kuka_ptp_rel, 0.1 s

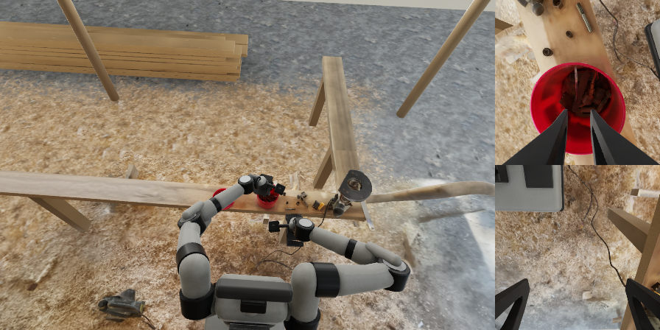R joints -54 73 -75 -143 -7 57 -58, 300 -170 187, -1 1 -100, 100 3 -1, 89. L joints -46 12 -54 -76 -20 19 -63, 527 -68 134, 7 -37 -93, -92 34 -21, 21. Camera -98 23 1357, 53 2 -85, 6 -100 2

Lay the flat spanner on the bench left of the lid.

L: PTP_REL {A1 0.14, A2 -0.44, A3 0.41, A4 0.75, A5 -0.25, A6 -0.82, A7 0.08}
